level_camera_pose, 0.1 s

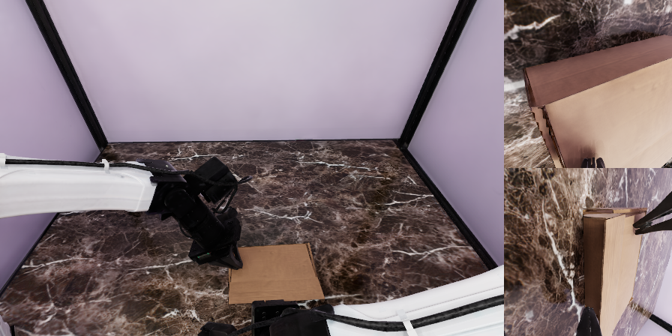R 21 483 174, -10 73 67, -1 -68 73, 0. L -38 504 283, 49 86 -16, 87 -49 1, 0. Camera 580, -1 65 76, 100 1 0
R505621294490573567499432573000 L490626321549586484587451501000

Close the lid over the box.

R505621294490573567499432573001 L491626321549586484587451501000
